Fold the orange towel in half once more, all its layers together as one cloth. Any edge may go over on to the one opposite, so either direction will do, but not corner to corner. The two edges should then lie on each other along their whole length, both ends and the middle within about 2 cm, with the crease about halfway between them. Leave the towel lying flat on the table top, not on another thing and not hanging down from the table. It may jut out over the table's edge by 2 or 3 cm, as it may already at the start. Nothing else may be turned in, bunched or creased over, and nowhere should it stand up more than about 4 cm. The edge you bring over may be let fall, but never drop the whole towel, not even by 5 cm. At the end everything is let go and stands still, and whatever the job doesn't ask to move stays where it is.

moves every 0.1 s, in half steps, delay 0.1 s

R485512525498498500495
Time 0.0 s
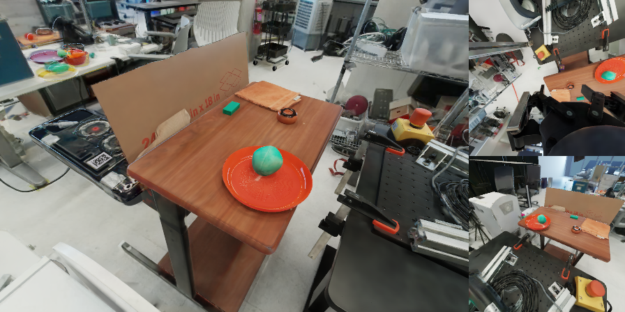C540 R597505367499597525422515439087e683425266

R472524549496496500495
R446544592490492500488
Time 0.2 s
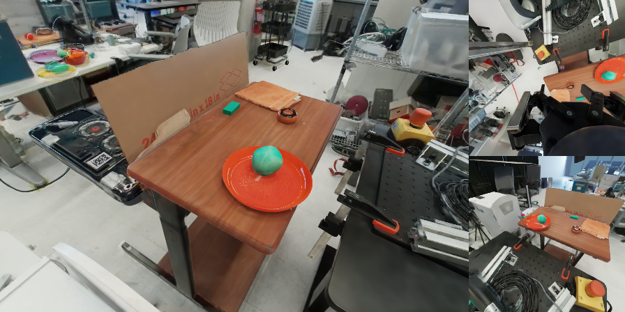C540 R597506367499597525422515439084e682425267

R429560629486490501491
R416572658484488499484
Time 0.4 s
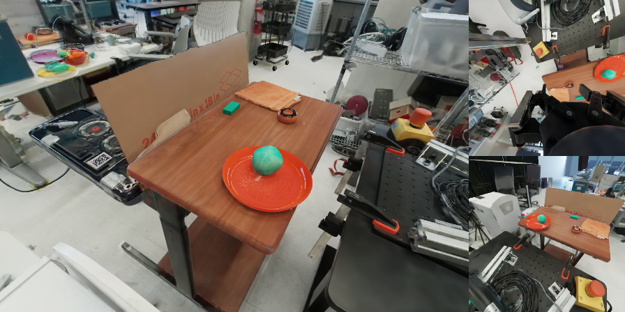C540 R593509371497597524423513437077e678421272

R409584672482488497491
R405592676482488495484
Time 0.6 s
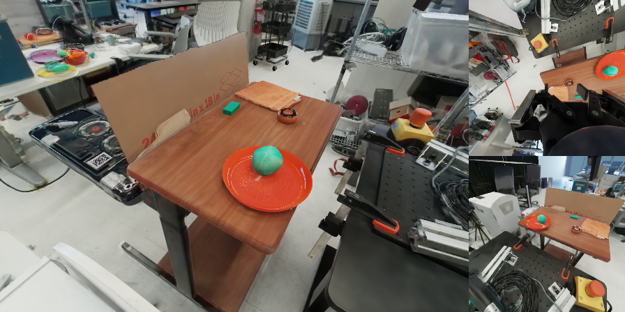C540 R588513380495598520425510435067e670415283

R401596674482486497491
R397600670482486499485
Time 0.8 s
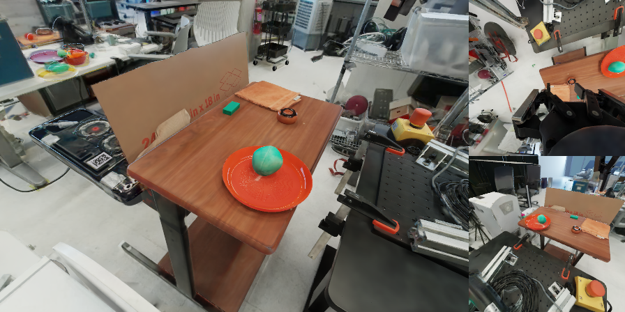C540 R583519391496599516427508432058e658411296

R397600668484486501492
R397604664484486501485
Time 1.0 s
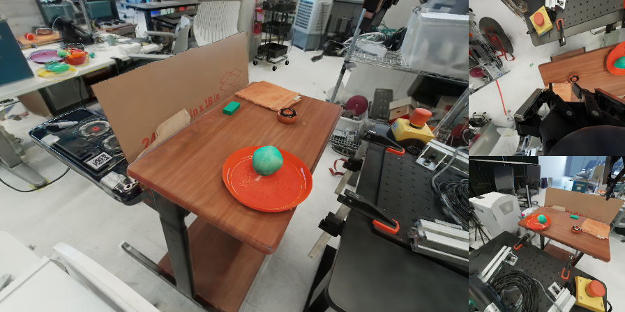C540 R577527402496599511429505430049e647411310

R397606662486486501491
R400612660486486501491
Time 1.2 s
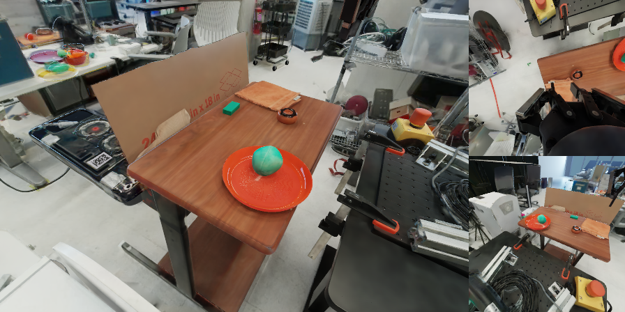C540 R570534412495600507431502428040e636414321

R404618656484486501500
R410624650482486501500
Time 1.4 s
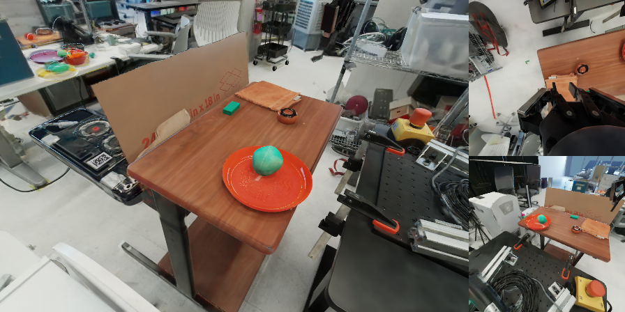C540 R564542422495600505433500426036e627420332

R412628644482484503500
R417624627482486505500
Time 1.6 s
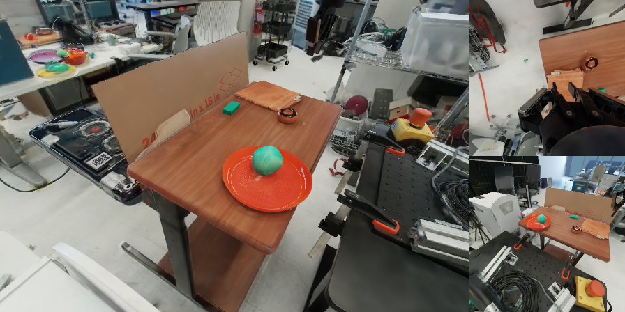C540 R559551432496600501435498424035e619429342

R423618615484488505500
R436598593486490505500
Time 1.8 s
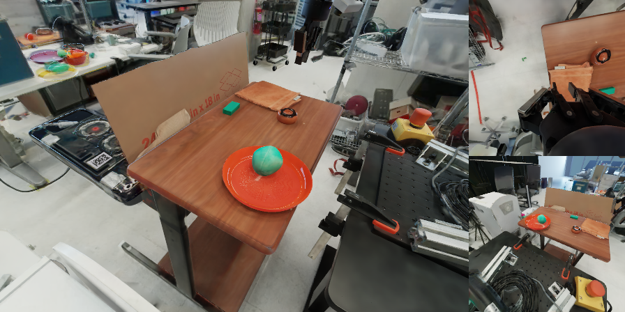C540 R555561440496600497438495422035e614439351

R443578576488490504500
R458544552490494504500
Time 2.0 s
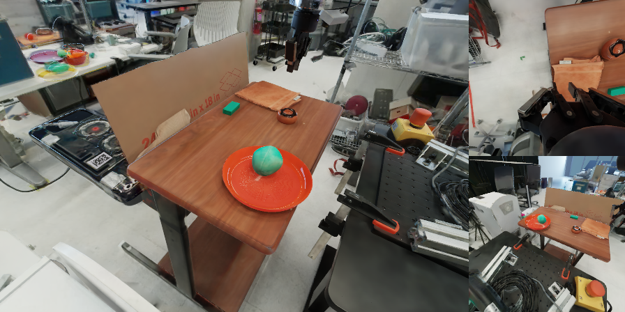C540 R551569446496600495440493421035e611449358

R467518533492496506500
R477498521494498506500
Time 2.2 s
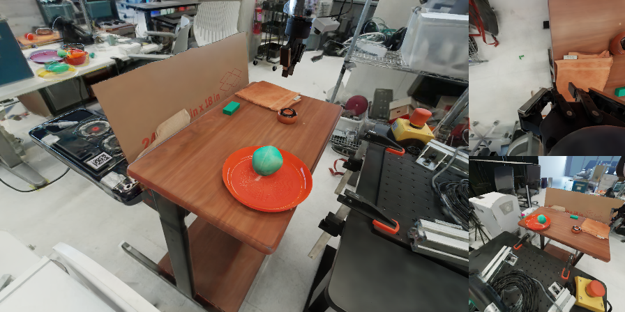C540 R549574449496600493440492420035e609456361

R483490513496498506500
R488488506496498504500
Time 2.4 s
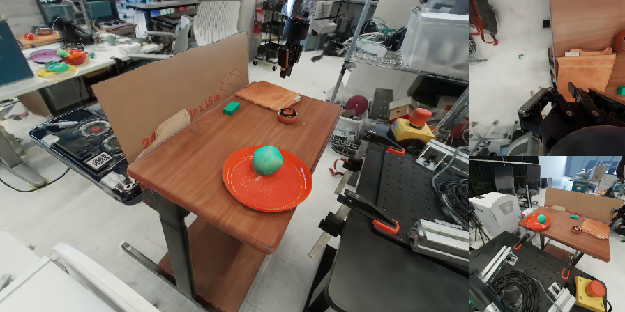C540 R548574451496600493441492420035e609458362

R490490504496498504500
R492494504
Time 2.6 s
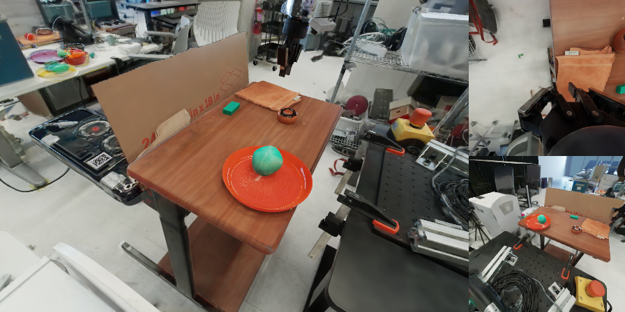C540 R547573451495600492441491420035e609458362

R496498502
hold
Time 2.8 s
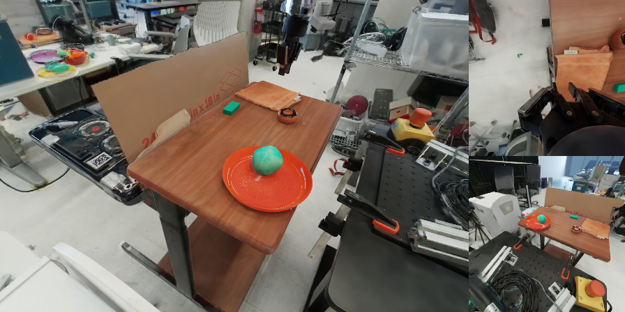C540 R547573451494599491441490420035e609458363

hold
hold
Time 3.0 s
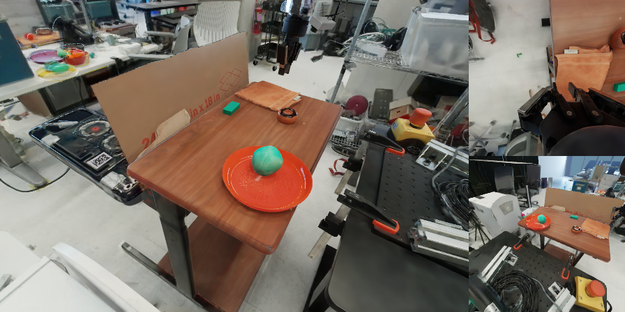C540 R547573451494599491441489420035e609459363

hold
hold
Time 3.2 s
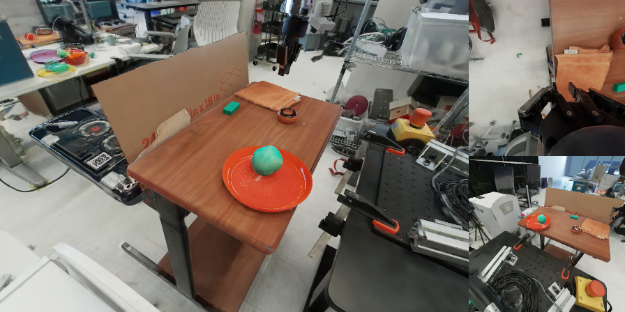C540 R547573451494599491442489420035e609459363

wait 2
R500528502
R500558504500498500500
R500558506
R496558508
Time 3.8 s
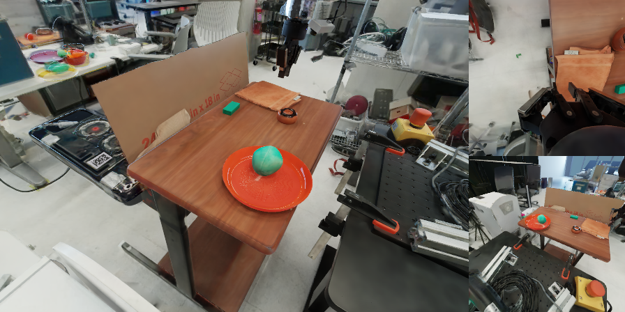C540 R547576450494599490442488419035e609461364

R494548512
R493536514
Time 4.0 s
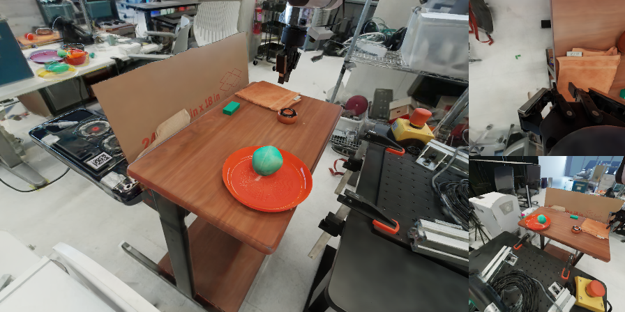C540 R547581450495599489442488419035e608463364

R493526514
R493516514504500504465
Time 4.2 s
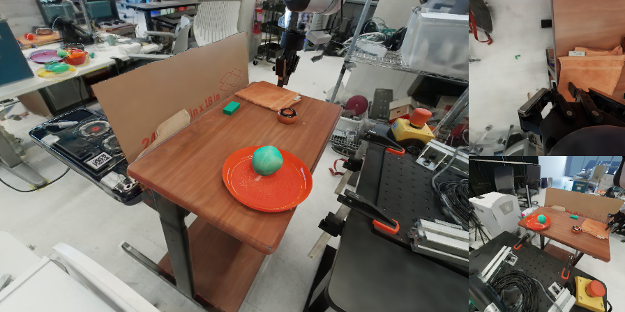C540 R547583450495599489442488419035e608465365

R492510512504500504465
R492506512504500502469
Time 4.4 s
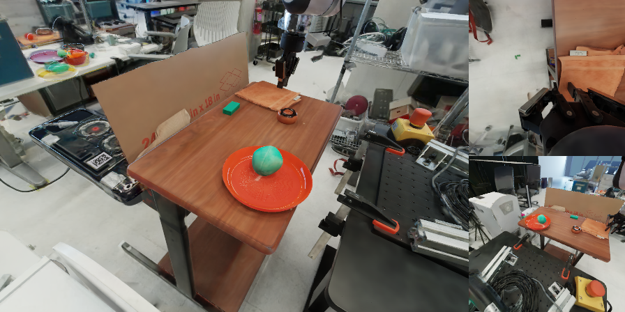C540 R547584450495599489442488419027e608466365

R494504510504500502478
R494504510504500502488
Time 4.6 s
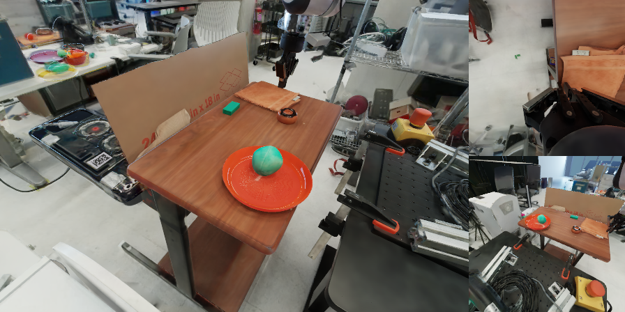C540 R547584451495599489442488419011e608466365

R496504508504500502491
R496504508504500502491
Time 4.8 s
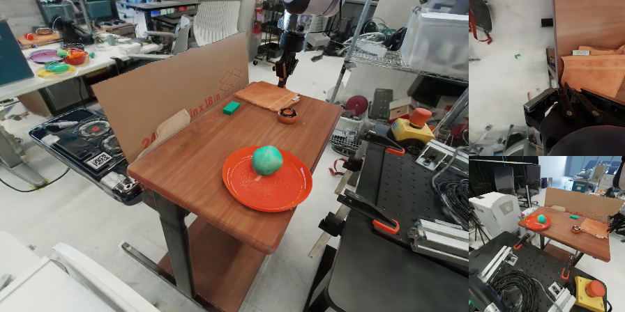C540 R547584451495599489442488419009e608466365

R496504506504500502491
R498504504
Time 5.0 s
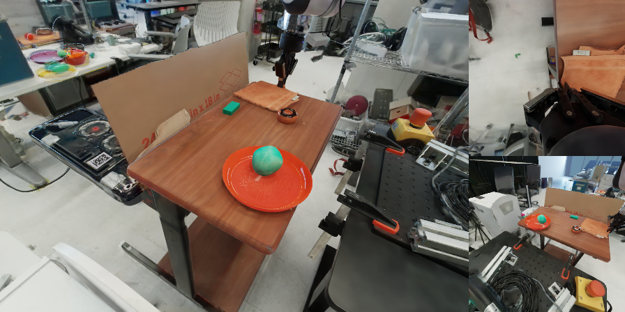C540 R547584451494599490442489419009e608466366

R500504502
R502504500
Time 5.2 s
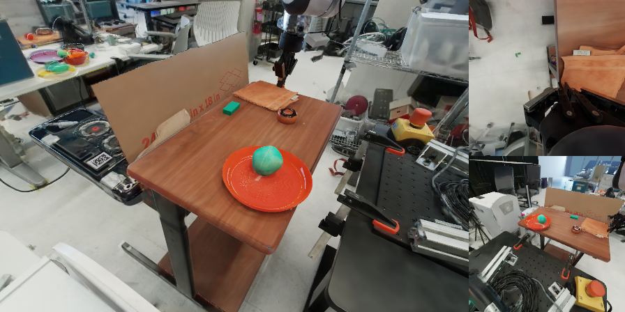C540 R546584452494599491442489419009e608466366

R504504498
R502474496504500498491
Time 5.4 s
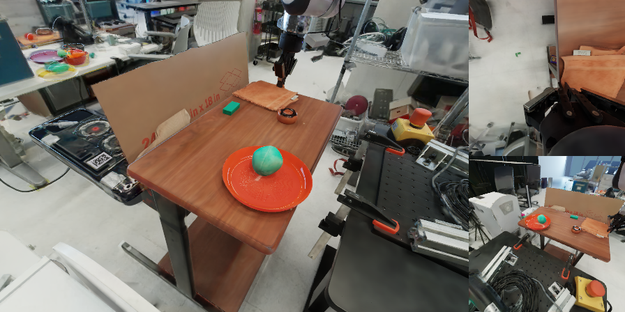C540 R546585452494599491442489419009e607467366

R502446494506500494491
R495414482513500487491
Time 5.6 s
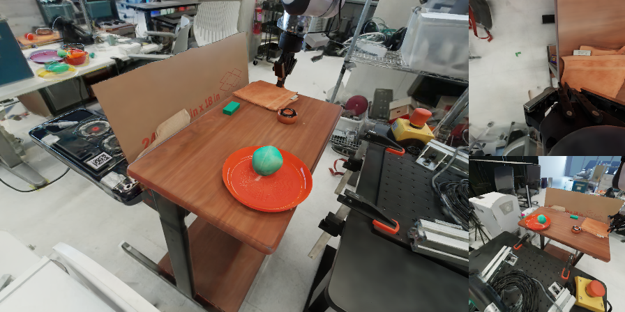C540 R546584453493599492442489419009e607466365

R491388466519500481491
R497404464517502481491
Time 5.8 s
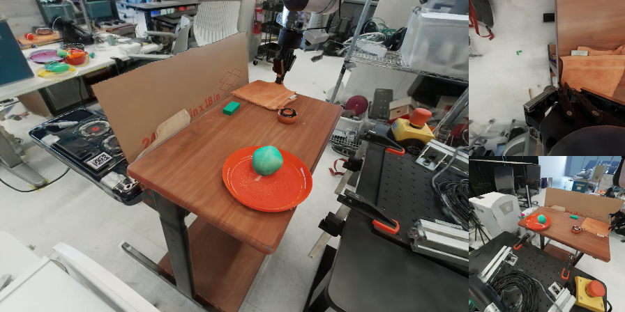C540 R544580453494600494443492418009e607464364

R507430466511504486491
R523460475508504488491
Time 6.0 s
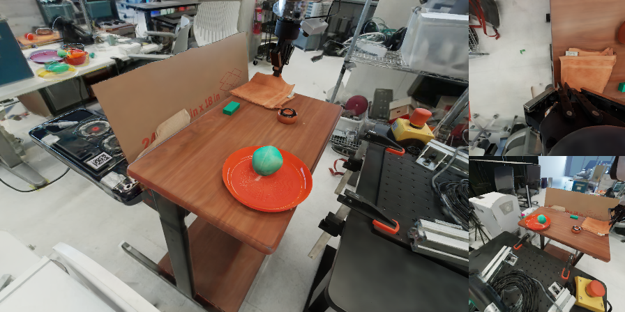C540 R541573451496600498444496418009e606460361

R535482487506504490491
R536488493504504490491
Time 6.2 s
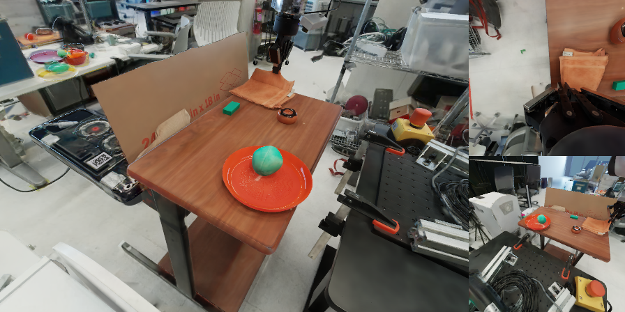C540 R540571450497600499443498418009e605457359

R530488493504504490491
R520484491502504492491
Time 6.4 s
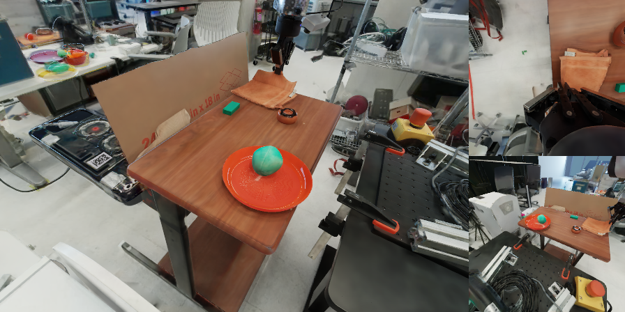C540 R542572450498600500443499418009e605456359

R510484490
R504490490
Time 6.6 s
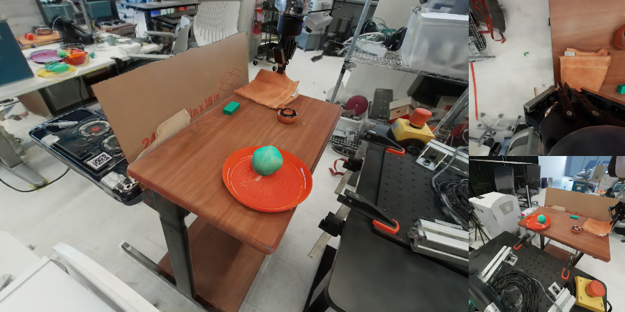C540 R544571450500600501442501419009e605455358

R502496494
R502502498
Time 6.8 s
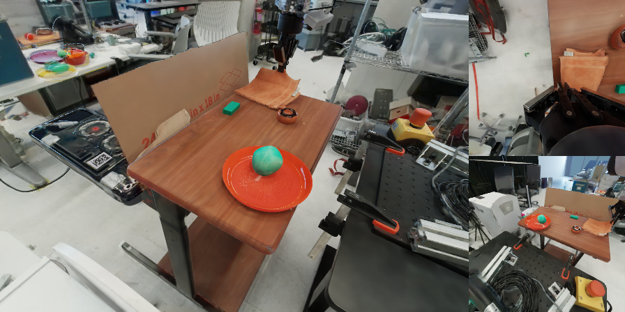C540 R544569449501600501442501419009e605454357

R502504500
R502504502
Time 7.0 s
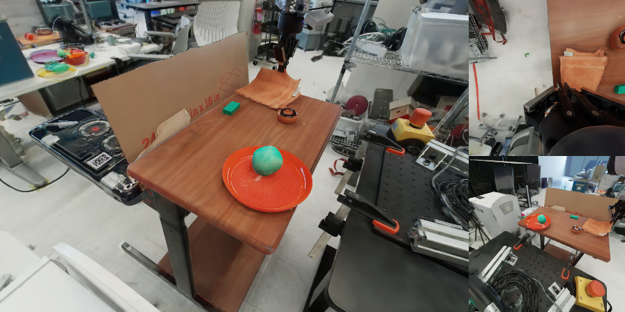C540 R544569449501600501442502419009e605453357

hold
hold
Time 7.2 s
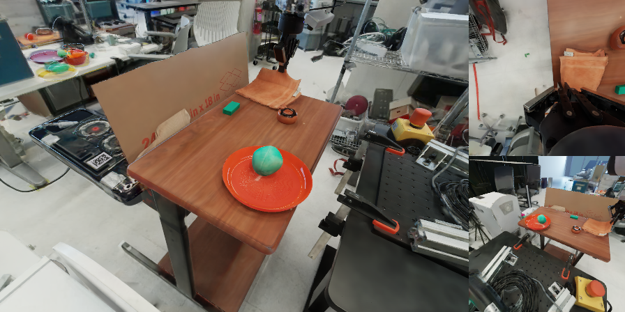C540 R545569448501600501442502419009e605453357

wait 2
R496502502
R496502504
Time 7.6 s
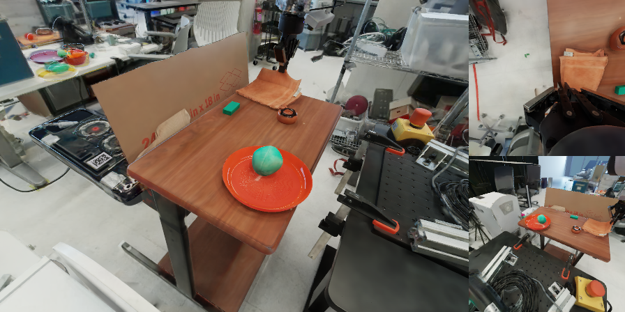C540 R545569448502600501442501419009e605453357

R496502504
R496502504
R483480487510498494491
R473458467519498487491
R458454444529500481491
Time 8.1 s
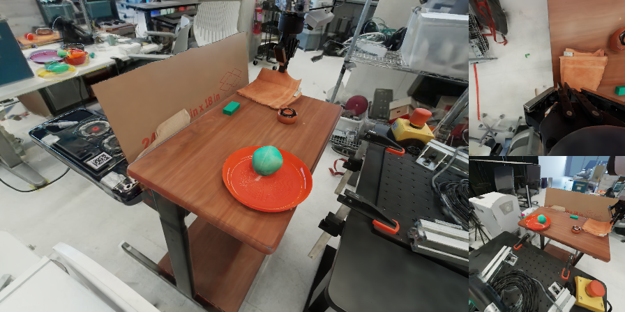C540 R544569448503600502442504419009e605453356

R449458420533500479491
R459470424529500485491
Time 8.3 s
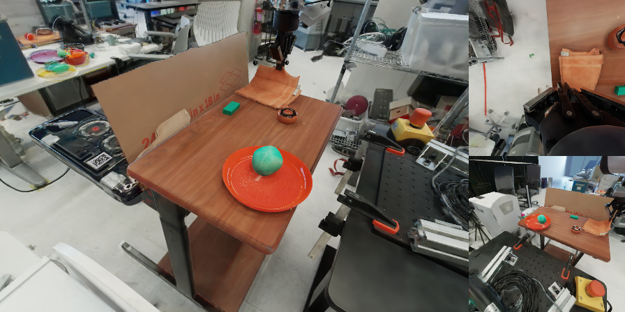C540 R542567447507600506443510419009e603452354

R467492421529500485491
R475508427529502485491
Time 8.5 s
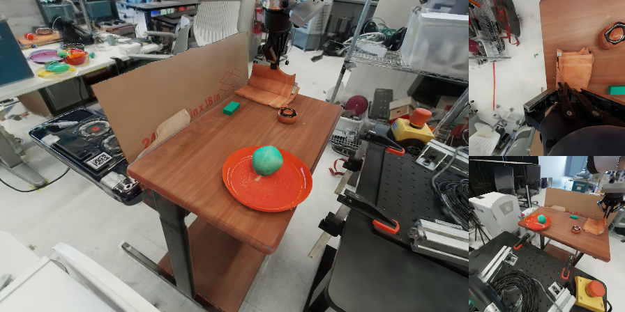C540 R536564440514598514444519419009e599450348

R481516437527502487491
R477530435526500489491
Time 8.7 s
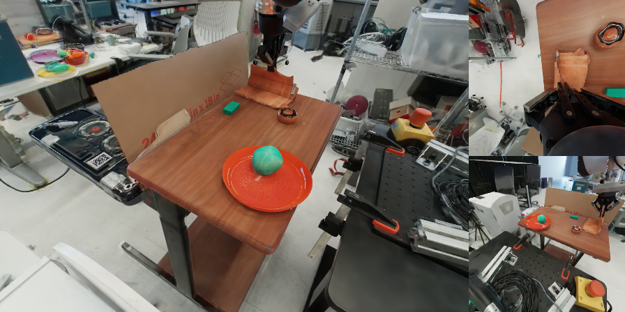C540 R533565434520595522445530422009e595449342

R473542437526500489491
R480542453522500493491
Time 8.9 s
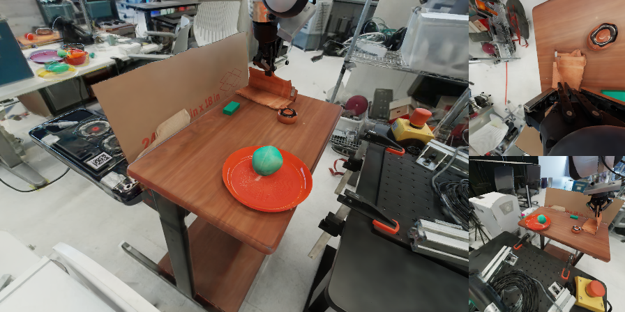C540 R530566429524593528447536424009e592449338

R480554461520500493491
R483560467518498493491
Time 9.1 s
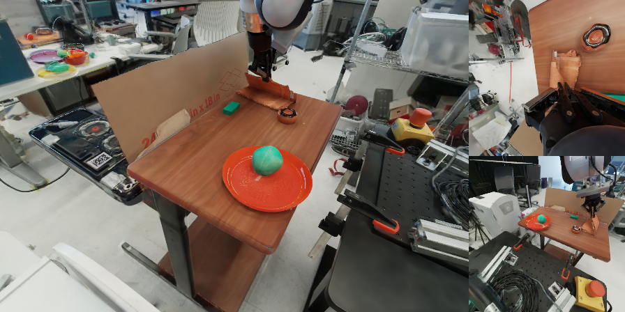C540 R528569425527591532448542426009e589450334

R487558477516498495491
R489554482512498498491
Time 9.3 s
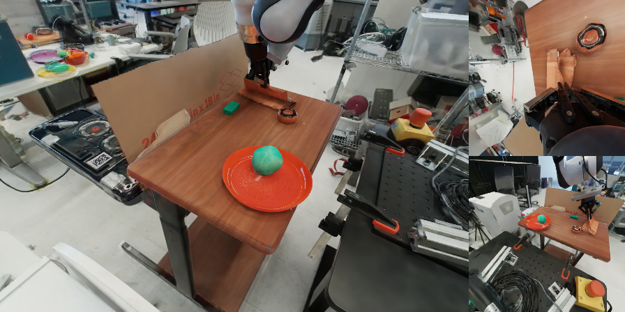C540 R527573422529589536449546427009e586452332

R490538490510498500517
R490524498506498502517
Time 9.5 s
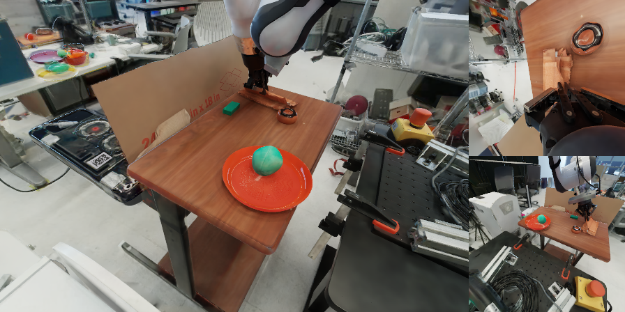C540 R527577420531587538450549428009e584454331

R490510502504498504521
R488502502504498506512
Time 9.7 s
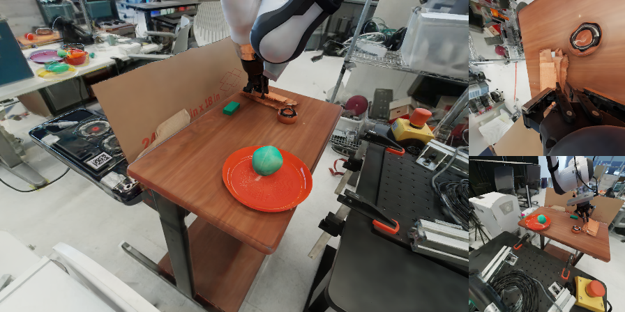C540 R527579419532587538450550429023e584456330

R486468499498498510525
R486436495491498514522
